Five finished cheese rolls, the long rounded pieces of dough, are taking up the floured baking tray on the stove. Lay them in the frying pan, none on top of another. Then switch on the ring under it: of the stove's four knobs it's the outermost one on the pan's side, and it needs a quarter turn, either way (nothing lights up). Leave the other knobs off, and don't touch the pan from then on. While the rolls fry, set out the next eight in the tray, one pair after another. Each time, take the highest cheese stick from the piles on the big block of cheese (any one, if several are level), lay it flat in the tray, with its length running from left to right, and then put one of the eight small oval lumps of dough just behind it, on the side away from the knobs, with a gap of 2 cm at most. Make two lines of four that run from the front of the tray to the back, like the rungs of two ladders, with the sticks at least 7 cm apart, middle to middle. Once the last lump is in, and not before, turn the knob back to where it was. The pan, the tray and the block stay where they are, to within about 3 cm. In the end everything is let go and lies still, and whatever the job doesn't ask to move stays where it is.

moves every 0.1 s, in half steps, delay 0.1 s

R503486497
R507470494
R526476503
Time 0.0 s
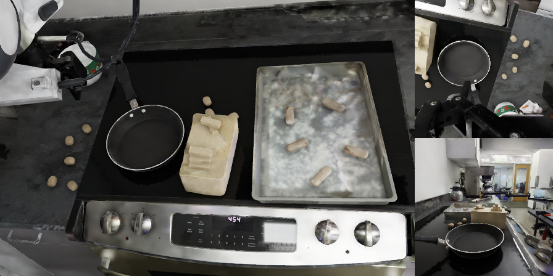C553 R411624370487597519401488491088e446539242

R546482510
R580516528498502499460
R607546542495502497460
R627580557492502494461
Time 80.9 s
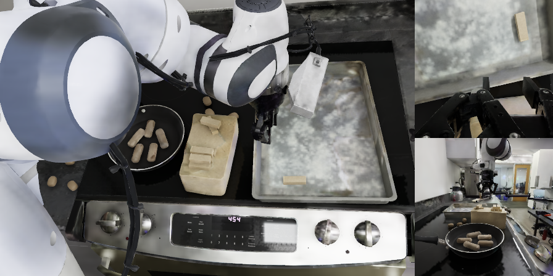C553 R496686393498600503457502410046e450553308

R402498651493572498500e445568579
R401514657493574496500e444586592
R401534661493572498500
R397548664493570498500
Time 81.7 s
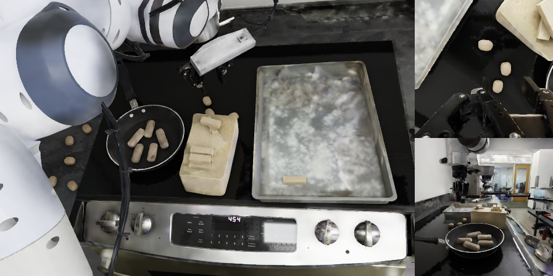C553 R469689429500600501412500453046e439570325

R457596570496526499500
R464600557496522501500
R473592545497516503500
R479582537497510503500
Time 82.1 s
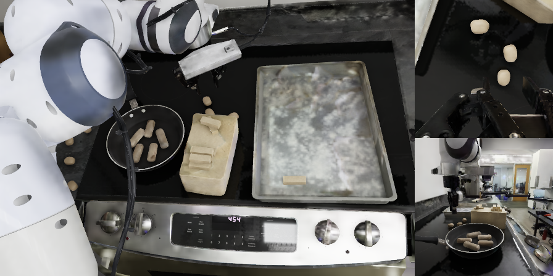C553 R465701437501600501406501466046e436583332

R483560529499506502500
R482544526
R477526516
R474514511
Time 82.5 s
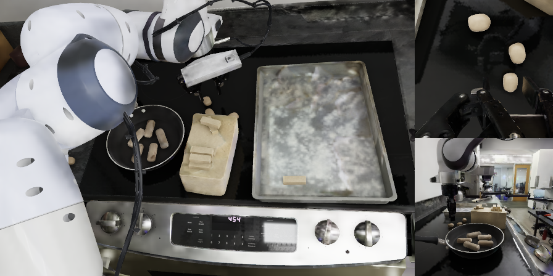C553 R465709439502600499405501469046e437590335

R473510509
R473510509
R473510509
R473510509
R475510509
R479508508
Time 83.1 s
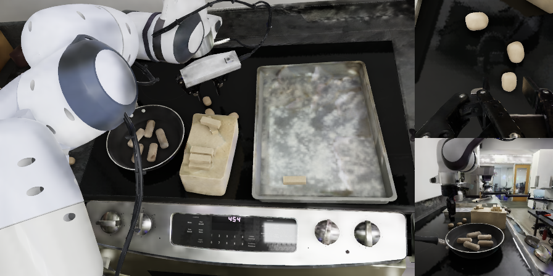C553 R464709439500600500405500470046e436590336

R487508506
R495508503
R501506502
R506502500
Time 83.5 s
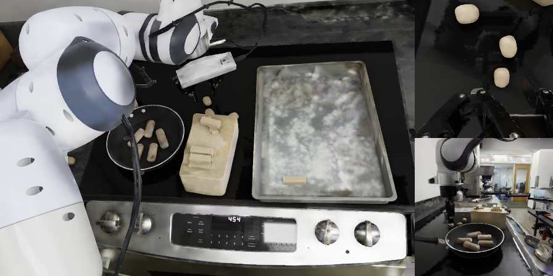C553 R461710440500600500405500469046e436591336

R506498498
R504496499
R501496498
hold
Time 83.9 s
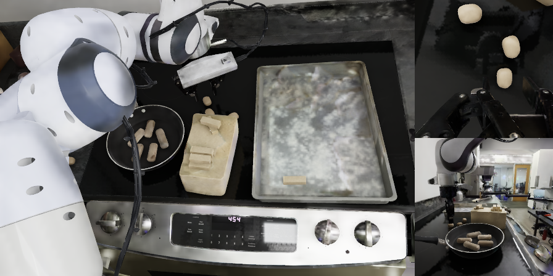C553 R462710440500600500405500469046e436592336

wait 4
R499516498500506500500
R498532499500512500500
R500538500500510500500
R501538502500506500500
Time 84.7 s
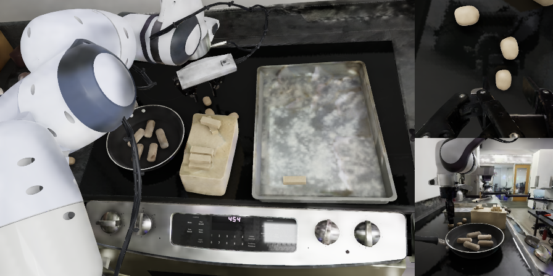C553 R462713439500600499404499472046e435593336

R500524508
R501512512
R502504514
R502502514
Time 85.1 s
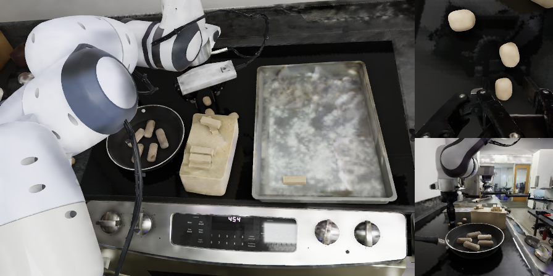C553 R462716439500600498404499473046e435595337

R503502512
R503502510
R504504507502502499460
R503504505502502499460
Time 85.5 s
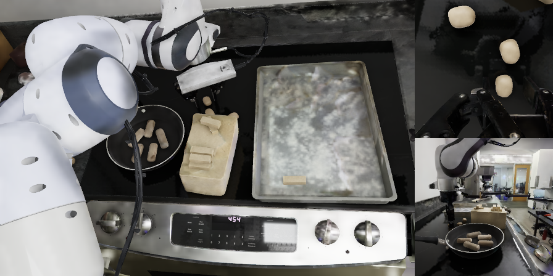C553 R462716440500600499404500474044e435596337

R501504504502500499460
R499502502502500501466
R496500501501500502475
R498498499501500502484
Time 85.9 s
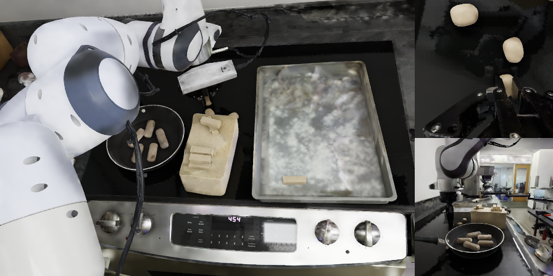C553 R462716440500600499403500474014e436596337

R497482497500500500485
R497464497500500500485
R497422497
R498384492498504501490
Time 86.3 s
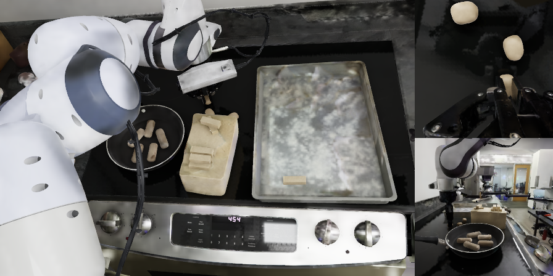C553 R462714442500600501403500474014e436594337

R513354472498508501490
R525342448494512500490
R553364403491514498490
R572392369489516499490
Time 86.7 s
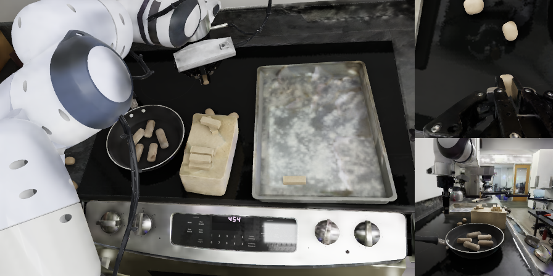C553 R466694443499600504402500479014e437584333

R591438337489518499490e516366419
R600470318490518501490e524376419
R603496315492518502490
R601512315494518502490
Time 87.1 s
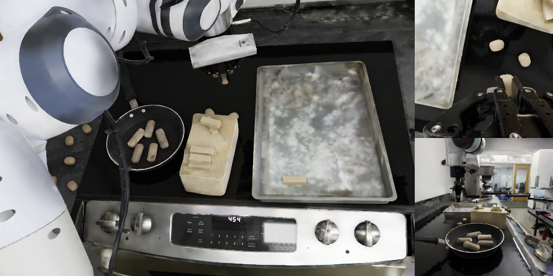C553 R480687428501600501401501489014e439572327

R599524320496516501490
R596530325499514502490
R590538333499512504490
R584544343499512504490
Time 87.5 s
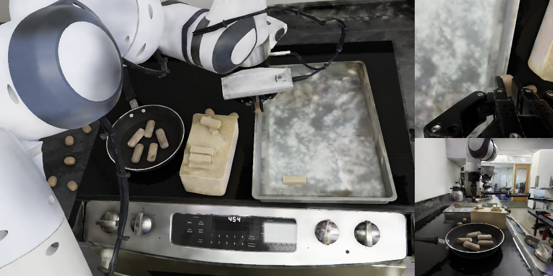C553 R500694404502600499400502501014e444565321

R567546366502510506490
R555546388502508506490e539482483
R533546415502504506490
R520546435
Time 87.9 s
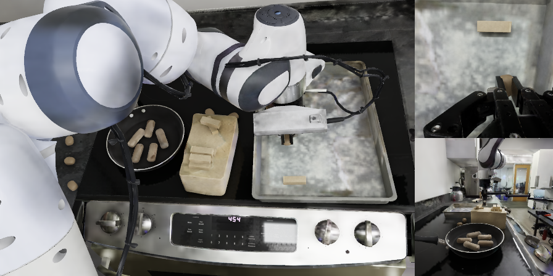C553 R513702388501600499400501509014e450563320

R509548456503500503490
R504554470
R501550481
R501544487
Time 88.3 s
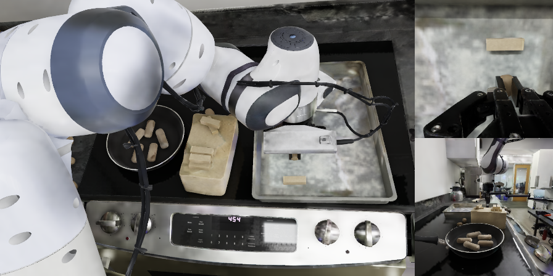C553 R514709384500600500401500511014e453565322

R500532492
R501522496
R502512491
R502506485
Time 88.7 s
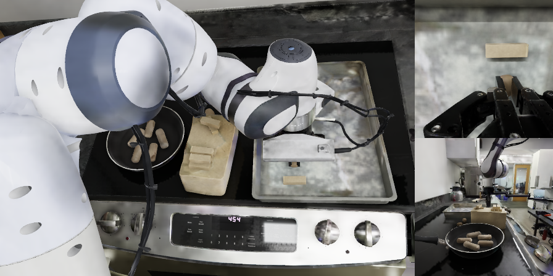C553 R514713383500600499401500511014e454568324

R502504485
R500502485
R498502486
R498502486
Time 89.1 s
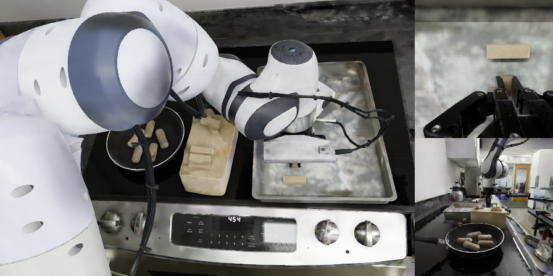C553 R514714383500600500401500511014e454568324

R498500486
R500500485
R500500485
R499500488
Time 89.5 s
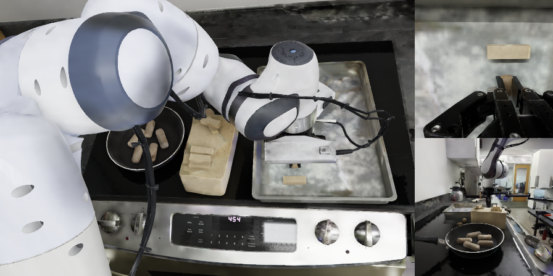C553 R514714382500600500400500509014e454568324

R498498492
R497496497
R496494499
R496494499
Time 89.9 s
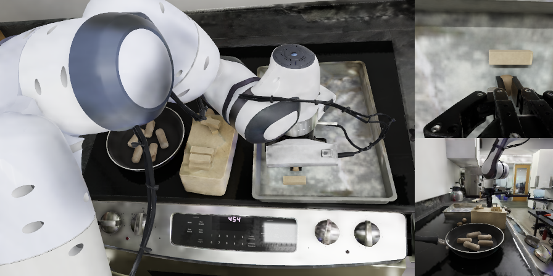C553 R514714381500600500400500509014e454568324

R496494499
R496494499
R496496501
R498496501
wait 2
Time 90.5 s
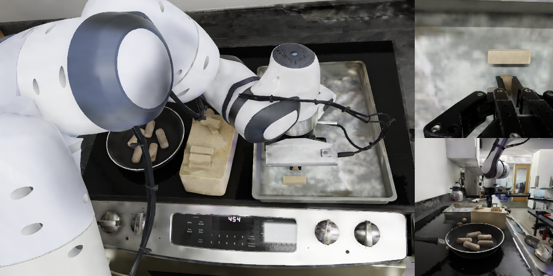C553 R514714381500600500400500509014e454567323

hold
hold
R498500501498500501514
R498500501498500501513
R498484501498500501513
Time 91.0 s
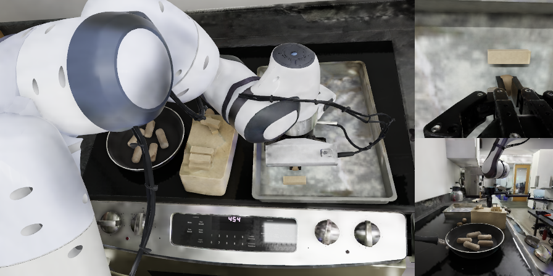C553 R514713381500600500400500509021e454567323

R500470500498500501506
R490430503498504501540
R480398503498508501540
R446376516496518501540
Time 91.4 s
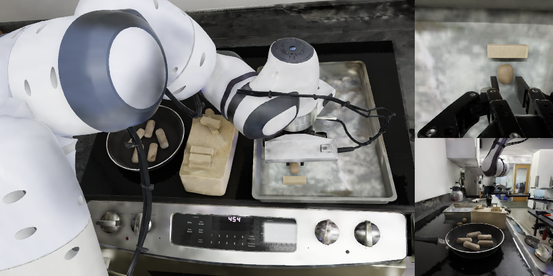C553 R514707383501600501400501509034e451564320

R416366527497526503540
R382380538497532503531
R364400543496536501522
R359426546494538500513
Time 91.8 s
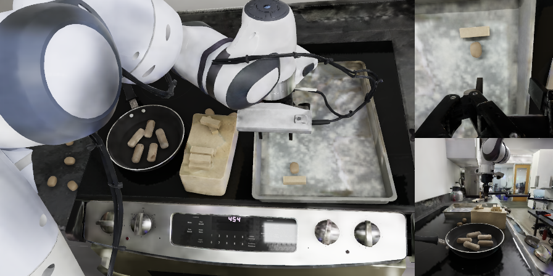C553 R499689391499600503402498521069e445555312

R362442548493538498500
R381462544493534498500e466492482
R402472543493530496500e472500495
R431484537493524496500
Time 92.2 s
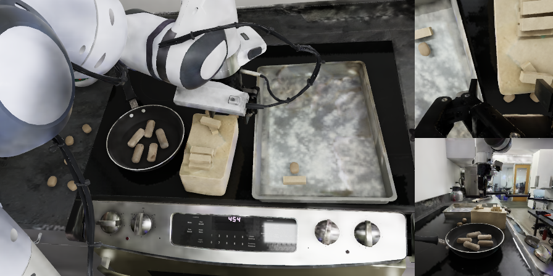C553 R476682399498600502406497535074e438552306

R451494532493518496500
R472510526493514496500
R484526525495512495500
R498538523494510493500
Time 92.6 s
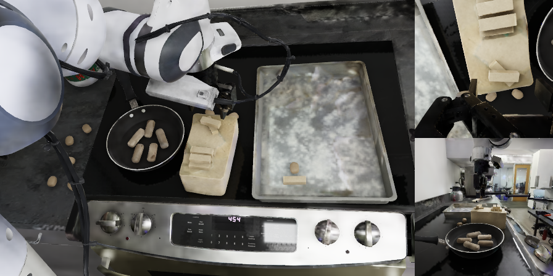C553 R468682401497600502408497540074e436552306

R507548525494510493500
R511544526497508495500
R515538525497508495500
R513524519499506496500
